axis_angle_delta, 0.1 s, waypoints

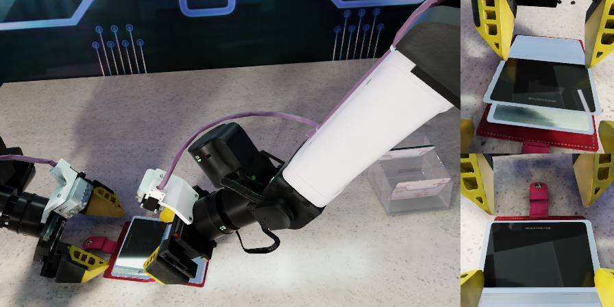R 221 93 32, 14 79 -60, 98 -18 -1, 84. L 238 171 28, -7 -88 -46, -100 8 1, 95. Camera -125 -4 495, 75 -3 -66, -7 -100 -4

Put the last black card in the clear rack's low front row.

right position: 0.0 0.0 0.0; rotation: -0.31 0.12 0.94 0.4; gripper: 8.1
left position: -0.2 0.0 0.0; rotation: 0.59 -0.59 0.56 0.2; gripper: 9.6
